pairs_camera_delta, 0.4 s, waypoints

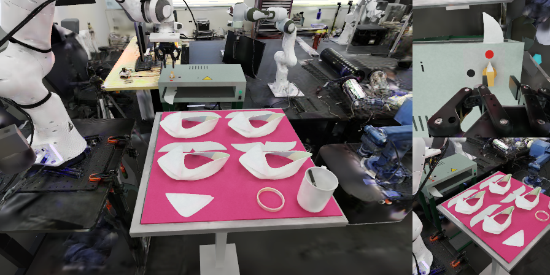R -194 -376 1180, -1 78 62, -100 -2 1, 40. Camera 632, 0 -78 -63

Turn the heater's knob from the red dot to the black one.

position x=+8 y=-5 z=+5 rotation rx=+0.5 ry=+0.1 rz=-0.3 grip=+1
